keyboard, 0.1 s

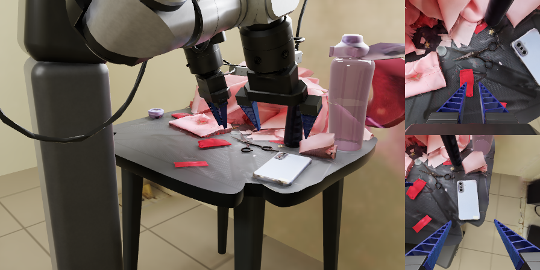R 164 210 721, 28 87 41, 82 0 -57, 102. L 55 262 959, 32 94 13, 38 0 -93, 31. Camera 330, 0 29 96, 100 0 0

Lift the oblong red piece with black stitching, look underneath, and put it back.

L> f1 w1
